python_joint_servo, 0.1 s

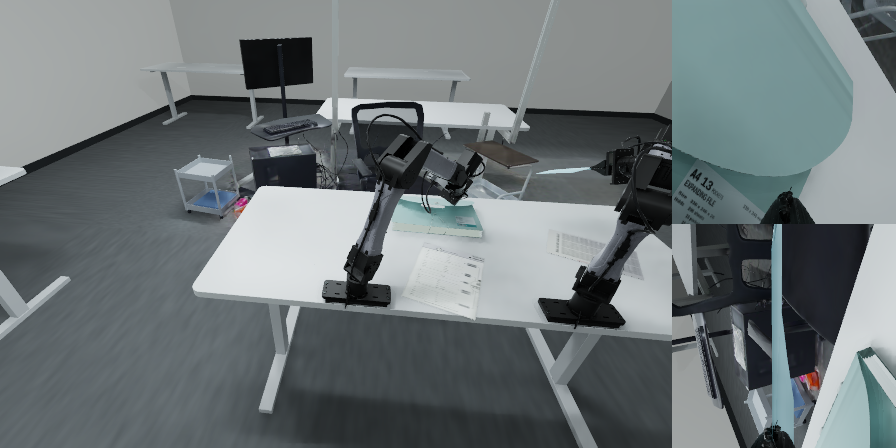R joints -36 75 70 -35 -47 59, 353 -412 299, 86 28 -43, -42 -12 -90, 1. L joints -46 111 81 -13 -22 -84, 412 -23 150, 74 -23 -63, 42 -57 70, 0. Camera -690 295 715, 83 9 -55, 11 -99 0
right.servo_j([-0.630, 1.304, 1.216, -0.607, -0.829, 1.029])
right.gripper.move(0.001)
left.servo_j([-0.798, 1.931, 1.416, -0.227, -0.389, -1.472])
left.gripper.move(0.000)

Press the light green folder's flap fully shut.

right.gripper.move(0.000)
left.servo_j([-0.700, 2.069, 1.676, -0.557, -0.160, -1.061])
